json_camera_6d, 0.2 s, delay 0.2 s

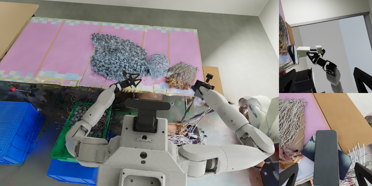R 501 -52 1321, 32 -14 94, 87 42 -23, 89. L -2 -117 1285, 91 -42 -1, -16 -33 -93, 89. Camera 1214, 2 -54 -84
{"right": {"position": [0.501, -0.052, 1.321], "rotation": [0.367, -0.895, -0.254, 0.874, 0.425, -0.235], "gripper": 0.089}, "left": {"position": [-0.002, -0.117, 1.285], "rotation": [-0.383, -0.847, 0.370, -0.161, -0.333, -0.929], "gripper": 0.089}}

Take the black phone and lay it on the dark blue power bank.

{"done": true}
